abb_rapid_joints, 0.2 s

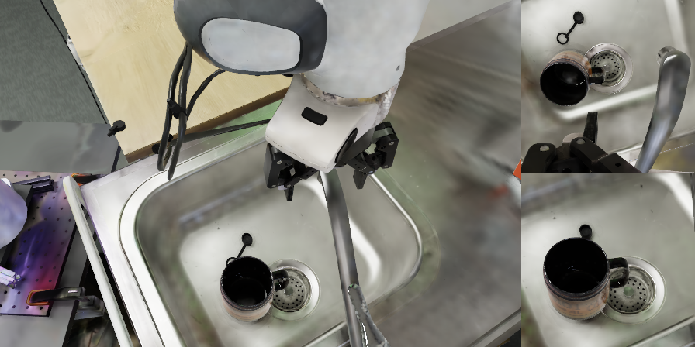R joints -2 11 -3 -103 0 116 71, 618 -55 155, 2 0 -100, 97 23 2, 87. Camera 550 -322 610, -2 53 -85, 100 5 0
MoveAbsJ [-2.1,11.5,-3.2,-103.2,0.5,115.6,71.4], vmax, fine, tool0;
g_MoveTo 87.3;

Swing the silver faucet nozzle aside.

MoveAbsJ [-2.0,17.2,-3.3,-99.9,1.1,116.8,78.0], vmax, fine, tool0;
